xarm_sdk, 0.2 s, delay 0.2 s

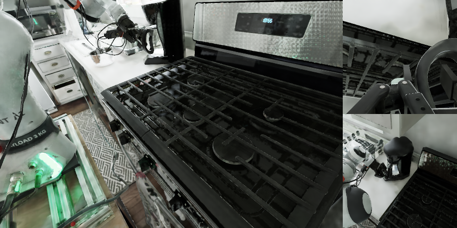R 556 353 124, 15 -69 -70, 94 32 -11, 39. Camera 125 -504 361, 43 67 -61, 79 -61 -12
arm.set_servo_cartesian([555.6, 353.4, 123.6, -170.9, 44.6, 115.2])
arm.set_gripper_position(374)

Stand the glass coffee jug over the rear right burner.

arm.set_servo_cartesian([563.4, 327.1, 124.3, -172.6, 44.8, 115.4])
arm.set_gripper_position(370)
